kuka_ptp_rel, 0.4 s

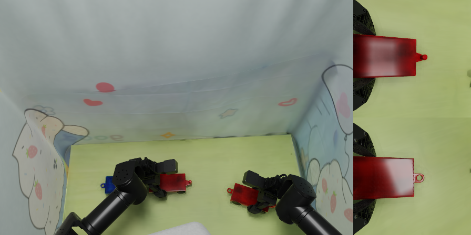R joints -13 -61 35 -109 -6 45 52, 372 -309 31, 11 28 -95, 93 -38 -1, 75. L joints -36 22 -53 -87 -23 44 -70, 453 35 30, 1 -38 -93, -100 0 -1, 75. Camera 52 -16 1376, 47 -1 -88, -5 -100 -2

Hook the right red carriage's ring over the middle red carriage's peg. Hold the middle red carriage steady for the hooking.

R: PTP_REL {A1 -8.56, A2 3.47, A3 5.70, A4 0.36, A5 5.37, A6 0.50, A7 7.19}
R: GRIP(60.3)
L: PTP_REL {A1 -0.05, A2 -0.02, A3 0.00, A4 -0.08, A5 -0.01, A6 0.03, A7 -0.04}
L: GRIP(60.4)
